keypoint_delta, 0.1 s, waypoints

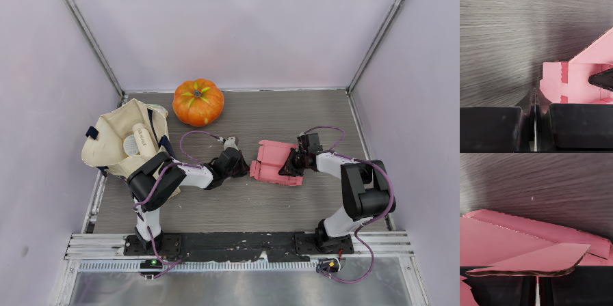R 197 945 455, -41 84 36, 84 50 -21, 0. L 55 935 470, 51 60 62, 82 -56 -13, 0. Camera 962, -2 87 50, 100 2 0

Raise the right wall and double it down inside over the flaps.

R503506495507506495507505494 L503499502502500499502500499
